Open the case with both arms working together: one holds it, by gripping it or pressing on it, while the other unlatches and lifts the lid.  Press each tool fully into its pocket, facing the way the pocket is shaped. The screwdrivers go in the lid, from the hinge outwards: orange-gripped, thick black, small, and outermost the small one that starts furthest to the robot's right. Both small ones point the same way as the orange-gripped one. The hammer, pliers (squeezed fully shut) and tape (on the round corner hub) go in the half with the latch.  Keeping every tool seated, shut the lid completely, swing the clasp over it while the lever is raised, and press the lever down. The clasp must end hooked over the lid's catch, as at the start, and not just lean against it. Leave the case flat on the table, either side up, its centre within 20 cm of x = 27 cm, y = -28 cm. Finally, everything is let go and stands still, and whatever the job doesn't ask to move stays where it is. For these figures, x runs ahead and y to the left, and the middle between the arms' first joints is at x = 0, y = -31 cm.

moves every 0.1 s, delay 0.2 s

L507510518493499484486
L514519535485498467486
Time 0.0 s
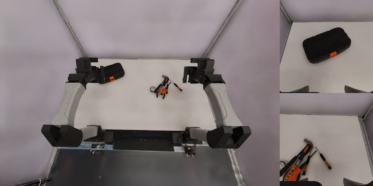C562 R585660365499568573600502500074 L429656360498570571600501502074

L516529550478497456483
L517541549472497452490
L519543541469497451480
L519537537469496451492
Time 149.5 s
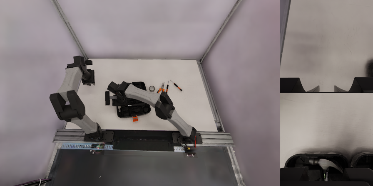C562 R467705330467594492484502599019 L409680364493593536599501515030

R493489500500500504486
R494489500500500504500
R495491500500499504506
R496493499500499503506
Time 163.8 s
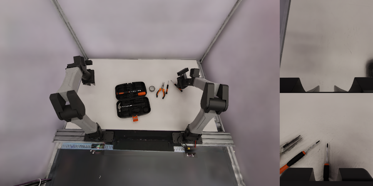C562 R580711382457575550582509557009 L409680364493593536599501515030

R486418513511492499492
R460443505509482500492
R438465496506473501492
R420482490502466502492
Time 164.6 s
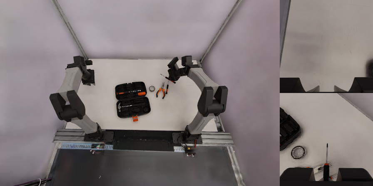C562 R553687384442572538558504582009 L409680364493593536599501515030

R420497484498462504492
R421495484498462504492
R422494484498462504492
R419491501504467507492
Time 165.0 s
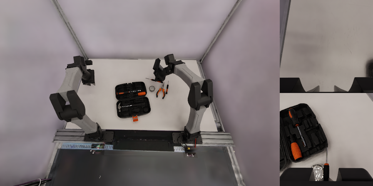C562 R525689380432572512523506597009 L409680364493593536599501515030

R415489516510471510492
R435500513508481509492
R457513502504488506492
R480526487496494501492
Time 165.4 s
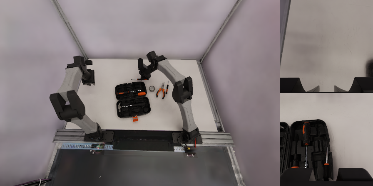C562 R497690383427569495491498600009 L409680364493593536599501515030

R485532488495496500492
R490526492496497501492
R492517496498498502492
R494505500499499503492
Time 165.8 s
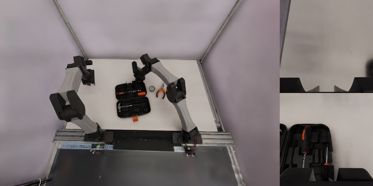C562 R489697381428569489484500599009 L409680364493593536599501515030

R495497503501499504492
R495496503501499504492
R496496502501499503492
R496496501500499503492
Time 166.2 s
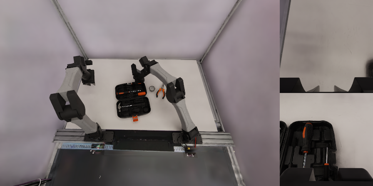C562 R488701380429569487484502599009 L409680364493593536599501515030

R497497500
R498497500
R499498501
hold
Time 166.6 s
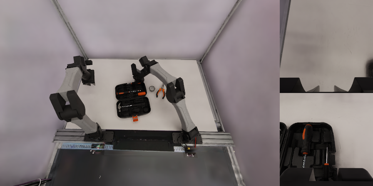C562 R487700380428568487483501599009 L409680364493593536599501515030

hold
R500499502
R500498502
R500498502
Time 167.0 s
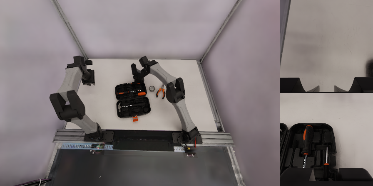C562 R487700379427567486483502598009 L409680364493593536599501515030

R500498502
hold
hold
hold
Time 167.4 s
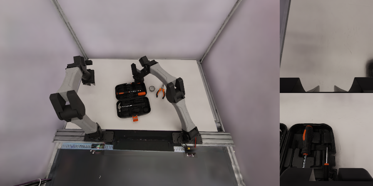C562 R487700380427567486483501598009 L409680364493593536599501515030

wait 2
R502506501502498499492
R503510502504496499492
R503512502505495499492
R503514501504496499492
R503517499502496498492
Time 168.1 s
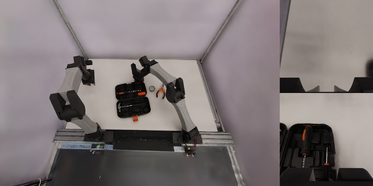C562 R487700380427567487481499598009 L409680364493593536599501515030

R504518497500497498492
R504518497499498498492
R504518497499499497492
R504517496498499498492
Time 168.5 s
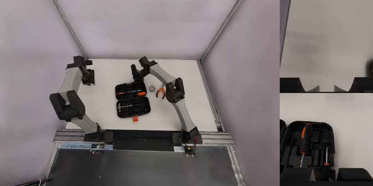C562 R486701381427567486478496598009 L409680364493593536599501515030

R504515496498499498492
R505514496498499498492
R504512495
R503511495
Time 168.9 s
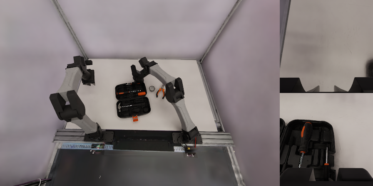C562 R486703381427567486478497598009 L409680364493593536599501515030

R503511495
R503509496
R502506498
R501502499
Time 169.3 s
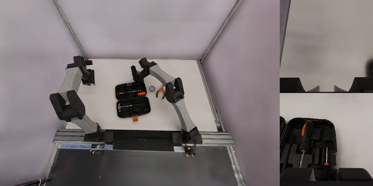C562 R487705380428568485478498597009 L409680364493593536599501515030

R501502499
R501502499
hold
hold
hold
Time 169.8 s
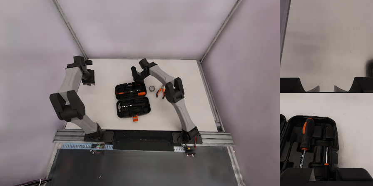C562 R488706379429568484477499597009 L409680364493593536599501515030

hold
R500499500501500500514
R500499500501500499511
R500499500501500499510
R503499497
R502499498
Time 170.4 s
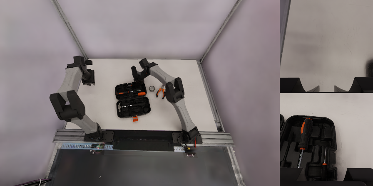C562 R487706381428568485477497597021 L409680364493593536599501515030

R502499499
R502499499
R502494499500501499500
R501489500501501500500
R501484501502501500500
R500479501503501501500
R501480501503501501488
R501480501503501501488
R500480502504500501500
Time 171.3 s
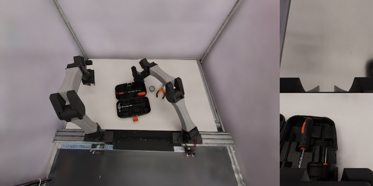C562 R488706380428568485477498597014 L409680364493593536599501515030

R499480503504500501500
R499480503504501501500
R499480503504500502500
R499482503503500502500
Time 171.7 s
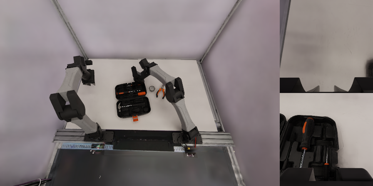C562 R488706380428568485477498597009 L409680364493593536599501515030

R498487502
R498496501
R498500501
R497499502
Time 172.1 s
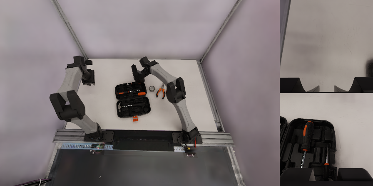C562 R488701380428568487478495597009 L409680364493593536599501515030

R497499502
R498500502
R499503500
R499505499
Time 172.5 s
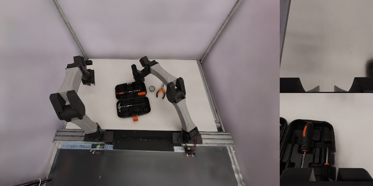C562 R488700381428568488478494597009 L409680364493593536599501515030

R499505499
R499505499
R499505499
R499505499
R500505500
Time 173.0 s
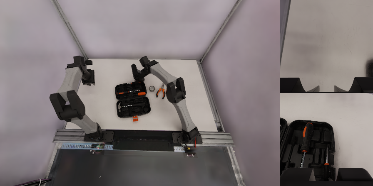C562 R488700381427568487478494597009 L409680364493593536599501515030

R500505500
R500505500
R500505500
R500505500
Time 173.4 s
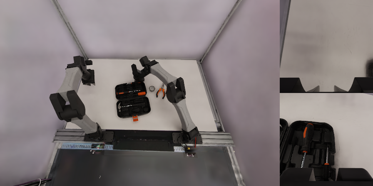C562 R487700380427567487477494597009 L409680364493593536599501515030

R500505500
R500504500
R500503500
hold
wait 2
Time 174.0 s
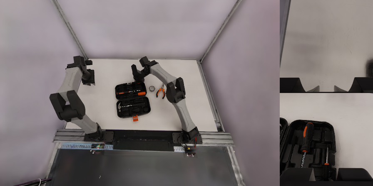C562 R488701380427567487477495597009 L409680364493593536599501515030

R500503501
R500507501499499499500
R500507501
R500508501498499498500
R501505499
R501501498
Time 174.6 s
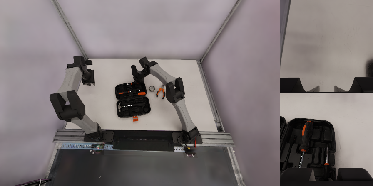C562 R487703381428568486477496597009 L409680364493593536599501515030

R502501498499499499500
R502501498
R502501499
hold
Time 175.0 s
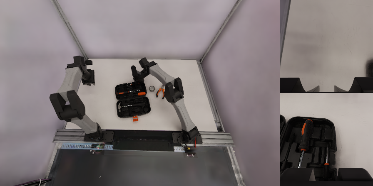C562 R487705381428568485476497597009 L409680364493593536599501515030

hold
hold
hold
hold
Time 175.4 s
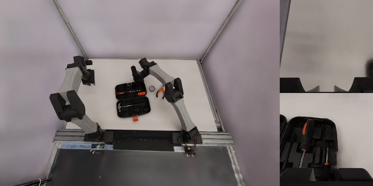C562 R487705380428568483475498597009 L409680364493593536599501515030

hold
hold
hold
hold
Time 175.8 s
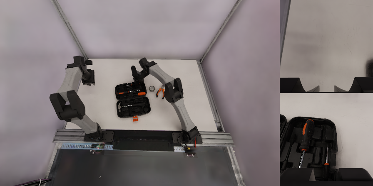C562 R487705380428568483475497597009 L409680364493593536599501515030

hold
hold
hold
R500499500500501499514
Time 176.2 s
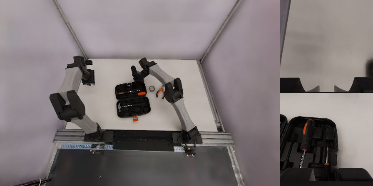C562 R487705380429568483475498597009 L409680364493593536599501515030

R500499500500501499513
R497491500501501500510
R494483501503501502500
R494484500502500502500
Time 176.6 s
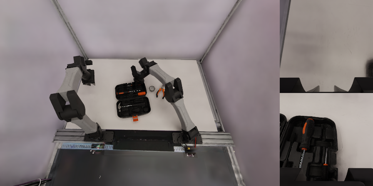C562 R487705381429569484475497597023 L409680364493593536599501515030

R494486499
R495486499
R496491498
R497494496
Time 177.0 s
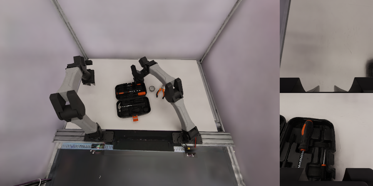C562 R487703382428568485476495597021 L409680364493593536599501515030

R497494496
R497494496
R497494496
R497494497
R497494497
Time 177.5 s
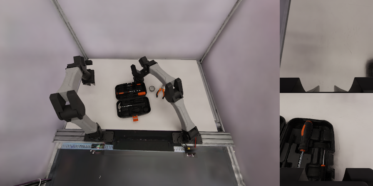C562 R487703382428568485476496597021 L409680364493593536599501515030

R498494498
R499494499
R500495500
R501495500
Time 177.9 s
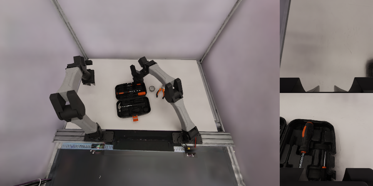C562 R486703381428568485475496597021 L409680364493593536599501515030

R501495500
R500495500
R501498500
R501502500
R501504500
